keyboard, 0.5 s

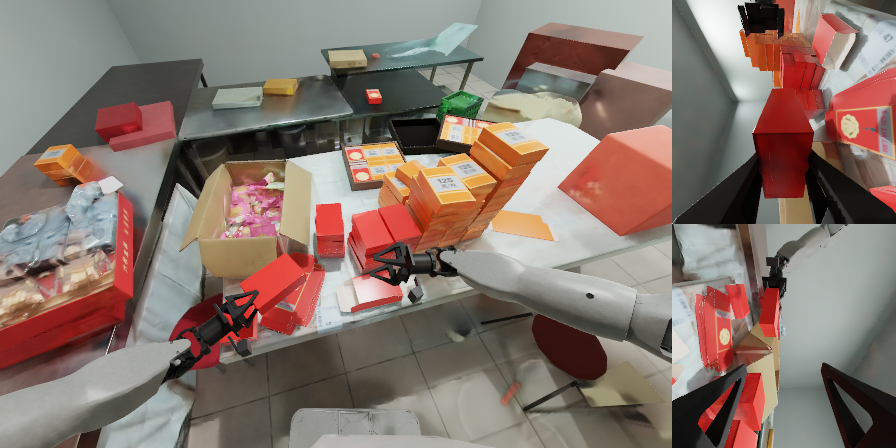R 104 580 324, -100 1 -5, -1 -100 1, 89. L -223 625 251, 71 6 70, -3 100 -6, 42. Base. Camera 828, -1 77 63, 100 1 0

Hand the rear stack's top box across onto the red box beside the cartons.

R> d3 w1 L> a31 f14 s24 k2 q19 j1 x17
